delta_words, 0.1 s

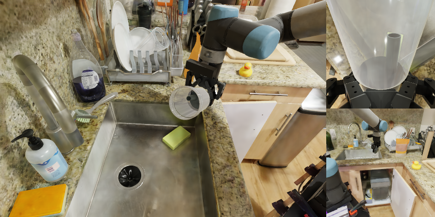R 149 428 516, -7 99 -10, -79 0 61, 67. Camera 663, 2 68 73, 100 -3 0

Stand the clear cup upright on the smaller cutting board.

R right 45 up 37 away 50 tipnear 5 cw 7 tipleft 5 close 40
